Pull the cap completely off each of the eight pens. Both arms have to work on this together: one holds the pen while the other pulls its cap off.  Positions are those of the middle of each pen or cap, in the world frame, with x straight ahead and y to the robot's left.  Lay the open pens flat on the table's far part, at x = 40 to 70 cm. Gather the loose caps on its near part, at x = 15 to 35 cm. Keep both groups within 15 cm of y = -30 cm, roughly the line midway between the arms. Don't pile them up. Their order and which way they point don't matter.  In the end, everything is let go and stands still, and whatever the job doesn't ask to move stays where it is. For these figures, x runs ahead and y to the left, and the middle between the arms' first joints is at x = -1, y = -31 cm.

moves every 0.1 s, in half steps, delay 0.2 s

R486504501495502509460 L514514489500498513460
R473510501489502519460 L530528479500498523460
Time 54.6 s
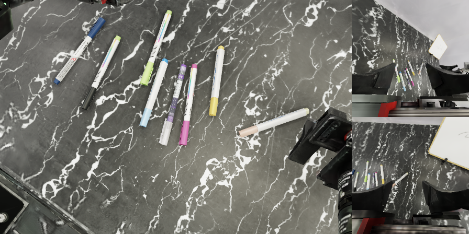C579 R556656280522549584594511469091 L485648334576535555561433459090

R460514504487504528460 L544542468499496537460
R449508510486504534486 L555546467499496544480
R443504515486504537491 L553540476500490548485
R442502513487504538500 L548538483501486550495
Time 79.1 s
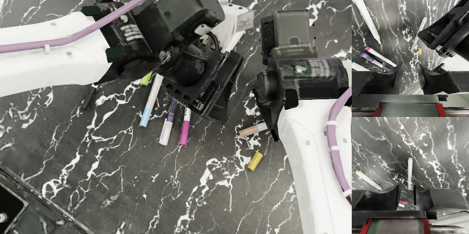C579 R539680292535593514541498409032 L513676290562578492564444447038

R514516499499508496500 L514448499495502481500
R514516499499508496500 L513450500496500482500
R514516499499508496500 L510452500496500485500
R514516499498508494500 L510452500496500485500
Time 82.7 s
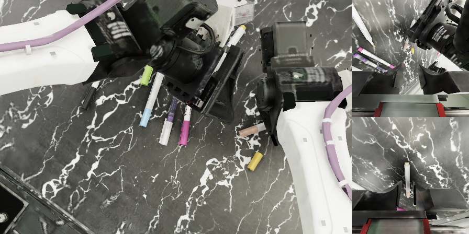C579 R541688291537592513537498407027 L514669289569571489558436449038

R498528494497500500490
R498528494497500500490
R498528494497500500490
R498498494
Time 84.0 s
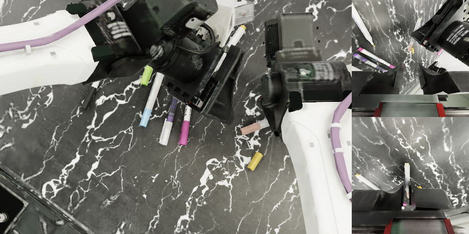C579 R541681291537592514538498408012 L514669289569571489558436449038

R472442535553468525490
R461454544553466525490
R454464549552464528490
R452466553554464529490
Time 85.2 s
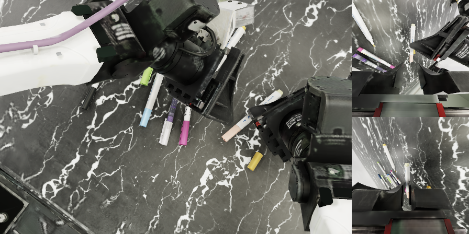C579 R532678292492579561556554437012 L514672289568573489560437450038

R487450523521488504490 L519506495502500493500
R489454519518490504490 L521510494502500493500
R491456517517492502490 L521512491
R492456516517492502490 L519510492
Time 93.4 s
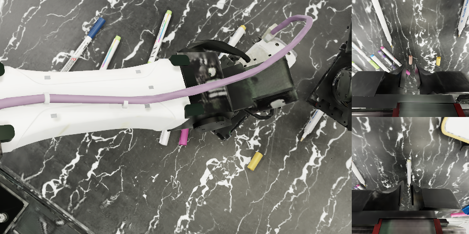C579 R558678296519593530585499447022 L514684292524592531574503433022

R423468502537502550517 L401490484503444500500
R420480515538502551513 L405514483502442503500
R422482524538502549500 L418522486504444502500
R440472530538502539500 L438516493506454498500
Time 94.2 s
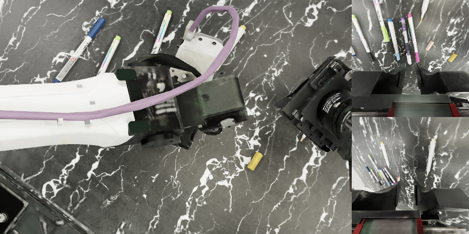C579 R543671292488586550576541449038 L495681287507592538595505469026

R468468520525500521500 L489512506508484494500
R471468518525500519500 L492512506508488494500
R470468516524498517500 L494512505506492495500
R469470512522498518500 L492516506508494497500
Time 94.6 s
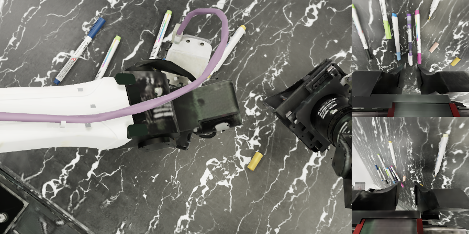C579 R539671293481580557571552452038 L494684286505592538597504477026

R467468513522498518500 L492518506508494497500
R470468514520498515500 L491518505507494499500
R476470511517496512500 L491514505507494499500
R479470512516496508500 L491510505506496501500
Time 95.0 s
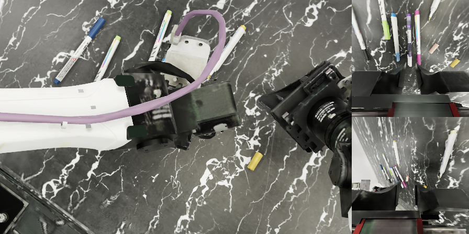C579 R537671294477576561567557453038 L494685287506592539598503478026

R482472509515496506500 L488510504506496501500
R482474506512496506500 L488510504506496501500
R482474506512496506500 L488512504506496501500
R484476505511496504500 L490508503506496501500
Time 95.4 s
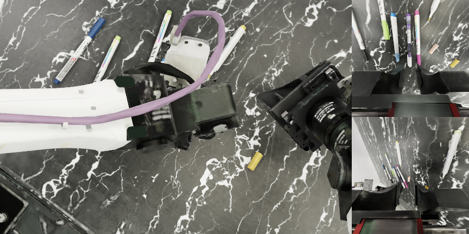C579 R536670294476574563565561454038 L494686287506592539598502479026

R488484504507496502500 L495502504
R494494502
hold
R502504499
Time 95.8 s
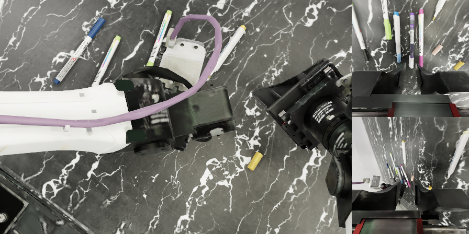C579 R534667295473570566565564459038 L493687287505591541598504480026

R503506500
R503506500
R503504500
R503504500
R502504499
R503504500
R503504500
R503504500
R502504499
R503504500
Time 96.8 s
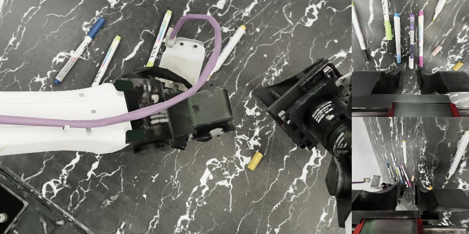C579 R534667295473570566565564459038 L493687287505591542598503481026

R503504500
hold
hold
hold
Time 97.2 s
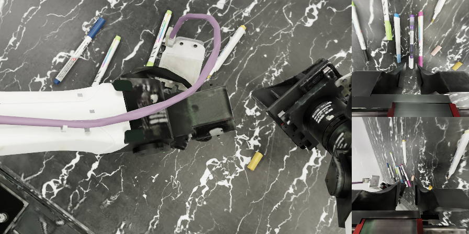C579 R534667295473570566565564459038 L493687287505591542598503481026

L498512494
L497524492498502501500
L498530491
R500504500 L505530493
L510528497
L512532499
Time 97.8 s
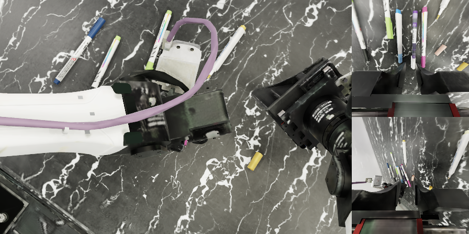C579 R534667295473570566565564459038 L491689287504591542598504480026

L509536498
L506540498
L503538498
L503532498
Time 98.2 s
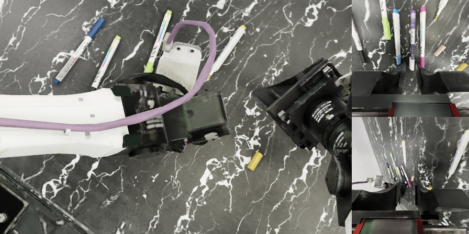C579 R534667295473570566565564459038 L492690287507590542598502480026

L503528498500502503474
L503528498500502503474
L500528497498502504484
L499528496498500504488
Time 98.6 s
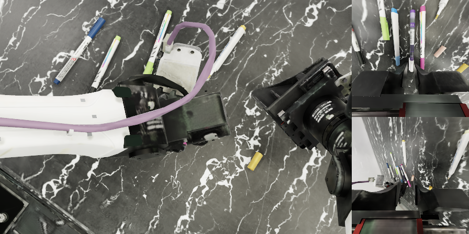C579 R534667295473570566565564459038 L493691287507590542598501480015

L499528496498500504488
L499526496498500504488
L499496496
L498468497
L499458496
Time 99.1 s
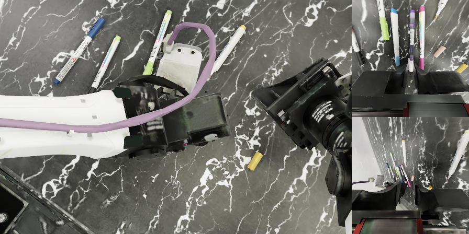C579 R534667295473570566565564459038 L493691287507590543598501480013

L500430497496502501490
L507402499497504492490
L509396498497506490490
L519398498494512477490
L529410498490518467490
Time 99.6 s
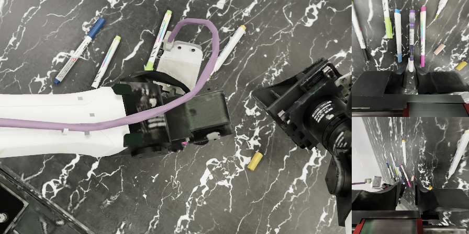C579 R534667295473570566565564459038 L492686286505591542598503480013

L543434497486524460490
L558452500484526454490
L570472498482528451490
L580480495480530449490
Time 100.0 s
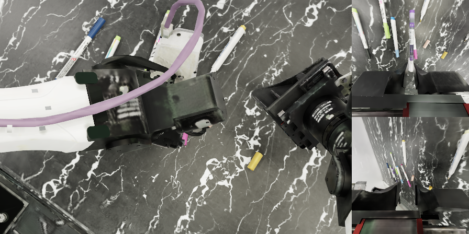C579 R534667295473570566565564459038 L495676286518591538596492475013

L587478495479530445490
L593474495478532443490
L596474496478532443490
L592478497479532445490
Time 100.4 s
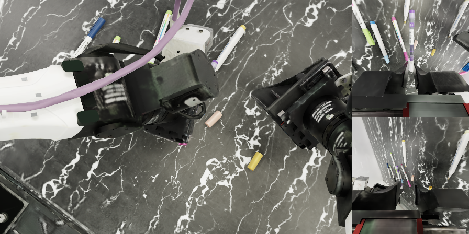C579 R534667295473570566565564459038 L501677286537589527590472468013

L573484496484526457490
R494510505 L559484494487524464490
R489516509 L552476495490520467490
R486522511 L548476496491518469490
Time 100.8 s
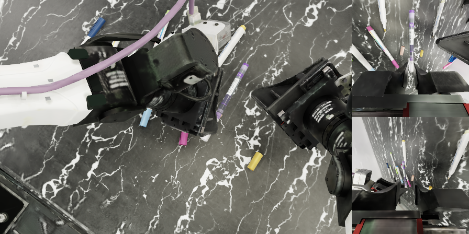C579 R534667295473570566565564459038 L511677286557581512578450463013

R483526511 L540478499492516473490
R488518507 L530482499494512479490
R492516506 L523482500498510484490
R492516506 L518480501500508487490
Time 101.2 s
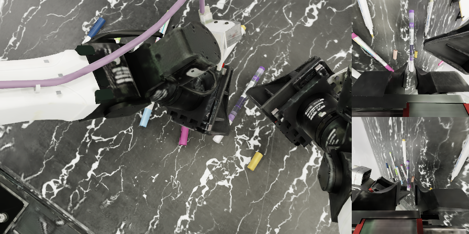C579 R532669296472570566566564460038 L516677285565576505571441462013

R491520507 L516482500500508490490
R488524507 L514484502500506490490
R488522504 L514484502500506490490
R491516502 L512484503500506490490
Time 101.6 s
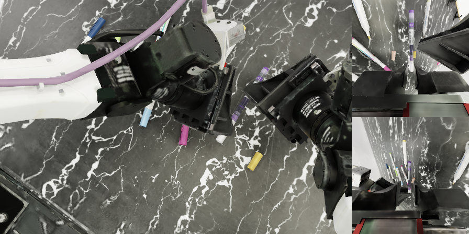C579 R531671297472570566566564460038 L517677285567574504570439462013

R496510501 L509488505499504493490
R499508498 L508492504
R499510498 L506494501
R498510497 L506494501
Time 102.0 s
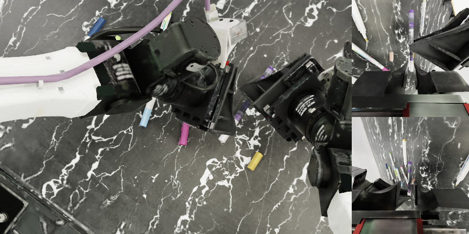C579 R530672298472569566566564460038 L518675285569572502567437461013

R498510497 L504494502
R499510496 L504494502
R499508496 L504494502
R500504497 L504494502
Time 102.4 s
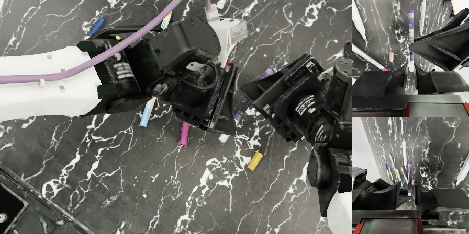C579 R530672298473570566565564460038 L518676285570572501566436461013

L504494502
L504494502
L503496500
hold
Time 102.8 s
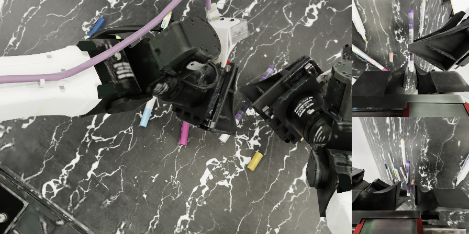C579 R530673298473570566565564459038 L518675285570572501566436461013

hold
hold
R500500500500500500462
R500500500500500500462
R500500500500500500475
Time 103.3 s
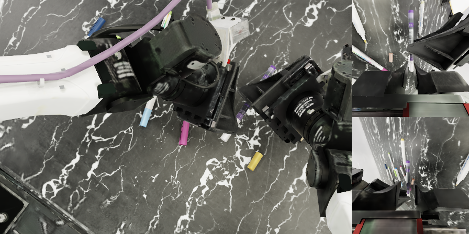C579 R530673298473570566565564459038 L518675285570571502566436460013

R498498501501500502493
R498498501501500502493
R498498501501500502493
R515500519506506498493 L486500483495506504490
R528502536512512493493 L473500463489512509490
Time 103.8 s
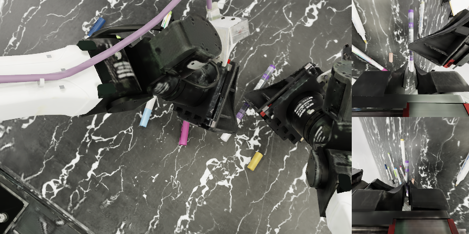C579 R530673298473570566565564459009 L518675285570571502566436460013

R539502553515516490493 L461498447486516511490
R550500567520520487493 L450498430481520515490
R561496577522520483493 L446494418479522512490
R573488585525522480493 L447486407476524509490
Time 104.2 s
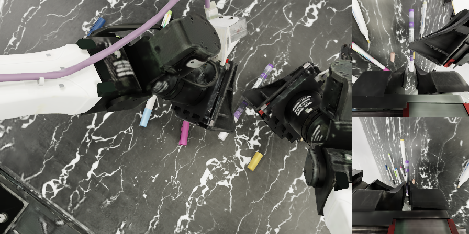C579 R529674299472570566563565458009 L517676286568573502568438461013

R571478554509512475493 L458492437494514515490
R567472526494504469493 L462512469509504528490
R567472504482498464493 L466532489523498538490
R566486484471494460493 L474534505532494541490
